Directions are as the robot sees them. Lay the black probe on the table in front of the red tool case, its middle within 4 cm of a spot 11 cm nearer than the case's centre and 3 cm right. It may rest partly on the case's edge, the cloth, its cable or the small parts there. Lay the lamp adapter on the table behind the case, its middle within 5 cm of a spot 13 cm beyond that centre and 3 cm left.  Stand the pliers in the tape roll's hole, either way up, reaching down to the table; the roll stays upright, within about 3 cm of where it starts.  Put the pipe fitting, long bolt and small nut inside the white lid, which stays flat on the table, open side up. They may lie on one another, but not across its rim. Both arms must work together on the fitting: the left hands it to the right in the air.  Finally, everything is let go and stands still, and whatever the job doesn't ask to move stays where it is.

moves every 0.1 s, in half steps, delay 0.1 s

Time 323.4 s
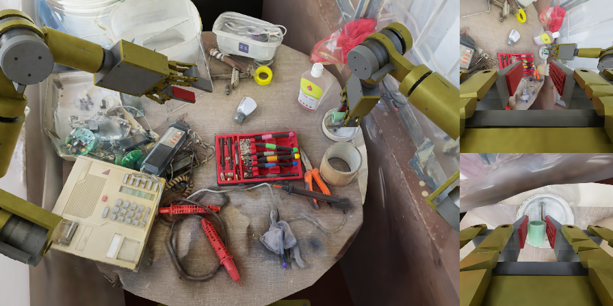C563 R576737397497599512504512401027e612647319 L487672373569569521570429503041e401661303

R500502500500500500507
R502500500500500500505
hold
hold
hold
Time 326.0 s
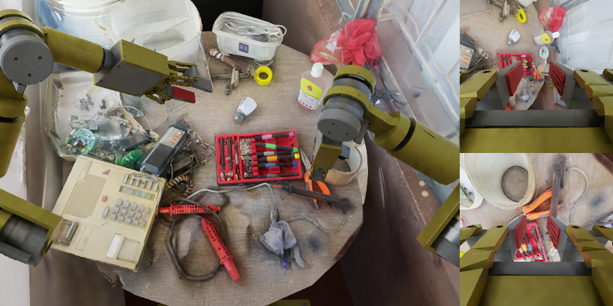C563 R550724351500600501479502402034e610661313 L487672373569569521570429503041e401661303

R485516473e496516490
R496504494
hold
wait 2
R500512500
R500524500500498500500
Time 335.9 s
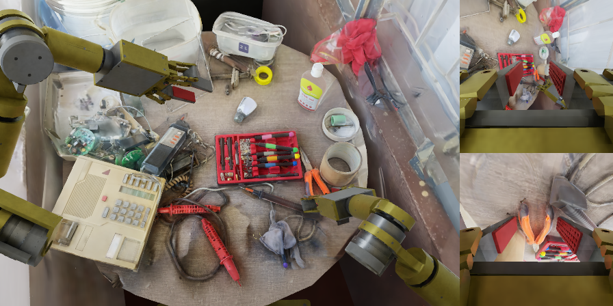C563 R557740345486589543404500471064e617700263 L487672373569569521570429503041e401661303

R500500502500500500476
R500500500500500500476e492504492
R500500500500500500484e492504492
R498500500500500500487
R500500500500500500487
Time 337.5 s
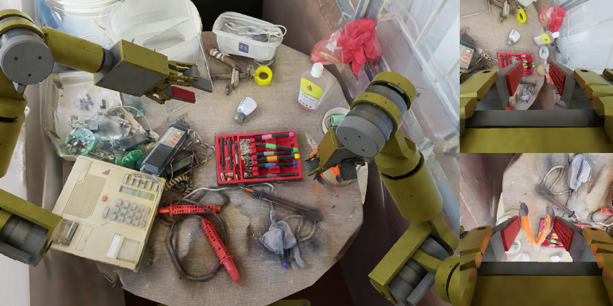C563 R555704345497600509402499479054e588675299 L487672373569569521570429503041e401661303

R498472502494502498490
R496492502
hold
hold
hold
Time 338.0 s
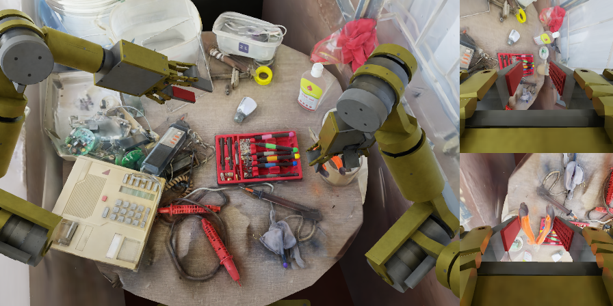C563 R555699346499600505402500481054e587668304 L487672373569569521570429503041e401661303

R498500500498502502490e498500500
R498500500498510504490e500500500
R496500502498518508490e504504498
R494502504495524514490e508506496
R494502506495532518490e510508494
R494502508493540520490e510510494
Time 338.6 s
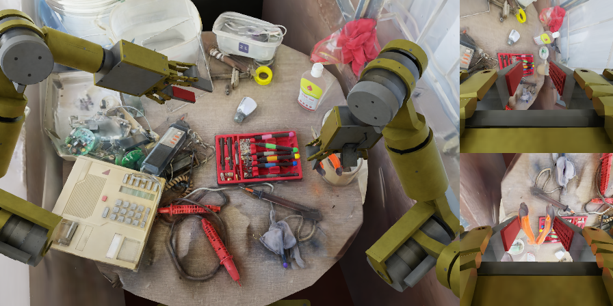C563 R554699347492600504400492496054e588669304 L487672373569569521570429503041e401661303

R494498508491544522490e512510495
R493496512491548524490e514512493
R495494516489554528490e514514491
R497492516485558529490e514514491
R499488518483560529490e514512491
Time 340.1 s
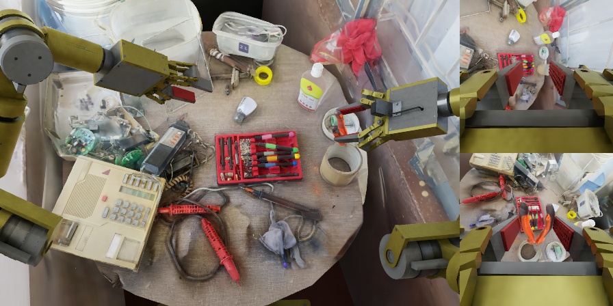C563 R559686363434571523517484597054e598678296 L487672373569569521570429503041e401661303

R523482517485530519490e506506492
R519484515489524516490e504506494
R514490509493516512490e502504494
R508494504496510508490e502502496
Re502500500
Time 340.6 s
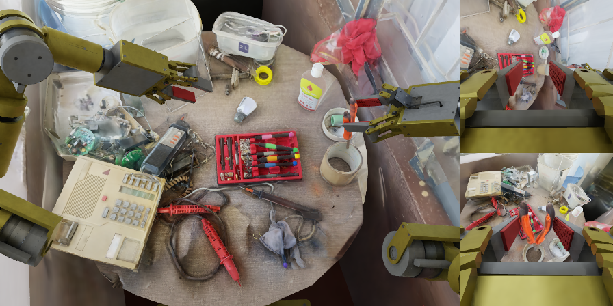C563 R563682367430564532540499591054e600680294 L487672373569569521570429503041e401661303

hold
hold
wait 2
R498512500
R498524500
R498528498
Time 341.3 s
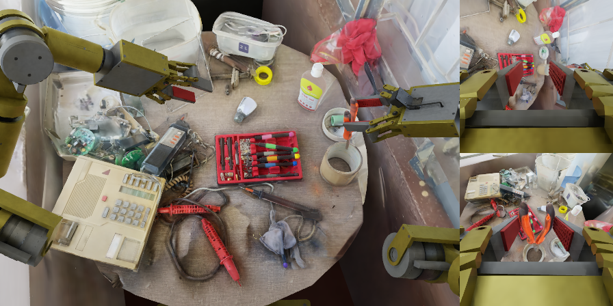C563 R564683367430563533542500591054e600681293 L487672373569569521570429503041e401661303

R496530498e525520479
R498520498e531516483
R500522498
R496526500
R496528498
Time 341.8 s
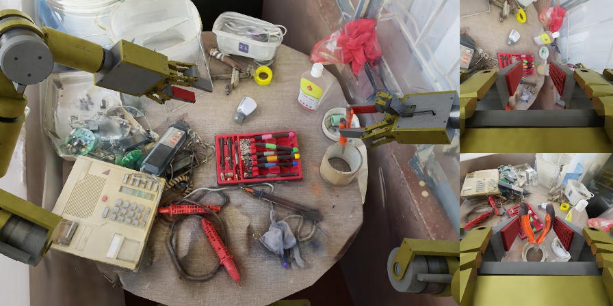C563 R563689367430563533542500591054e604685288 L487672373569569521570429503041e401661303

R496528498e519514481
R496528498e523516479
R500532496
R498522498
R498520498
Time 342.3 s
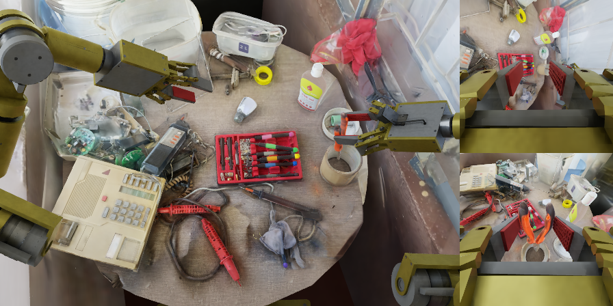C563 R562696367430563533542500591054e606689283 L487672373569569521570429503041e401661303

R496524500
R496530498e519512483
R496528498e521512483
R498530498
R498520500
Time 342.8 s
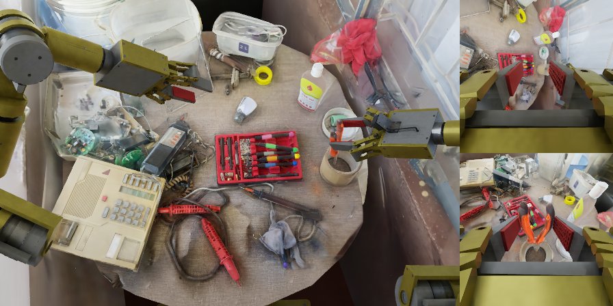C563 R561703367430563533542500591054e608692279 L487672373569569521570429503041e401661303

R500518498
R498524500
R498522500e515506489
R500518498e519506489
R502512498500500500508
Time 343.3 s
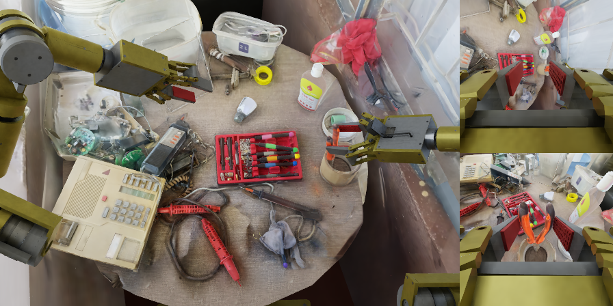C563 R560708367429562533542500591054e609693276 L487672373569569521570429503041e401661303

R502506498
R502502500500500500514
R502502500
R500500498
R500498500500500498494
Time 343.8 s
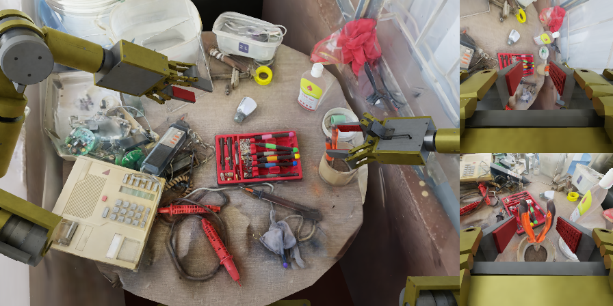C563 R560709367429562533542500591065e610694275 L487672373569569521570429503041e401661303

R500500500500500500495e512498503
R500498500e512500501
R502474500498500498505
R500448500500500498505
R498420504502500500508
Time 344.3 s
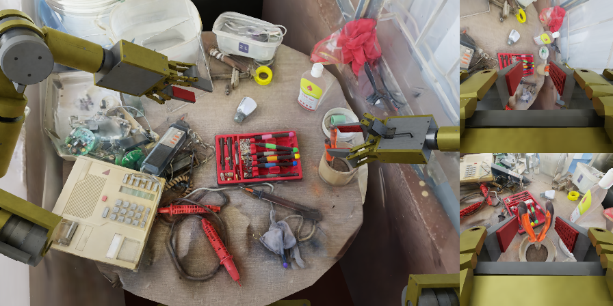C563 R561706366430564532542501591060e611693277 L487672373569569521570429503041e401661303

R500406502500500500507
R500422504502498500508
R500440504502498500505
R500472500
R500492500
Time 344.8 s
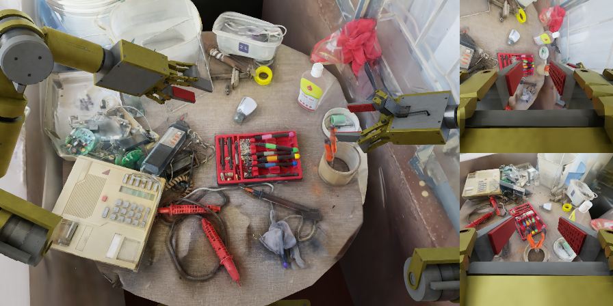C563 R560688367429563532541500591069e612686288 L487672373569569521570429503041e401661303

hold
hold
hold
hold
hold
hold
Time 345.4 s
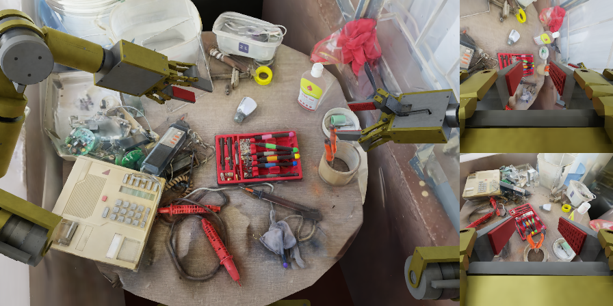C563 R561687366430563532541500591069e612686288 L487672373569569521570429503041e401661303

hold
hold
hold
hold
hold
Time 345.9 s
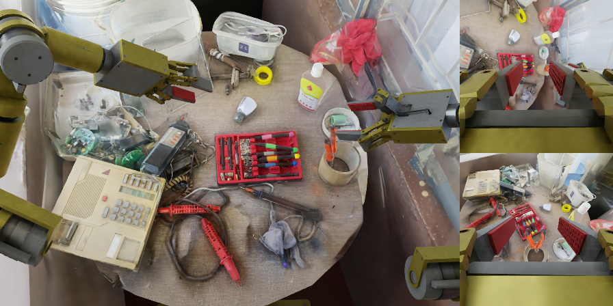C563 R561687366430563532541500591069e612686288 L487672373569569521570429503041e401661303

hold
hold
hold
hold
hold
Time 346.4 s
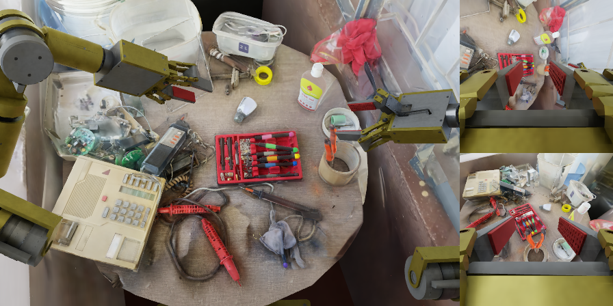C563 R561687366430563532541500591069e612686288 L487672373569569521570429503041e401661303

done
